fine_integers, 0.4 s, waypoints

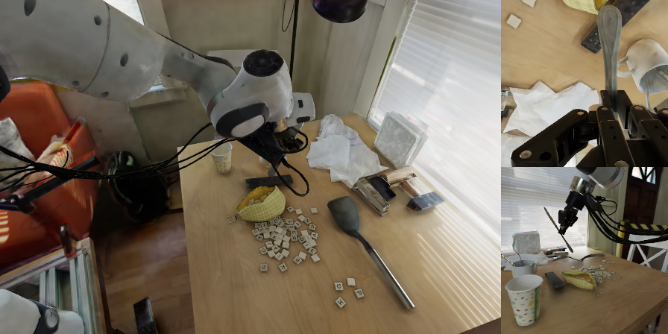R 722 103 223, 38 22 -90, -30 95 10, 13. Camera 356 -335 705, 35 62 -71, 86 -51 -3
72172,10288,22323,-3755,26858,2314,1332

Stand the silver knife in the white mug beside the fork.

80026,25916,23275,-6431,21594,4588,0
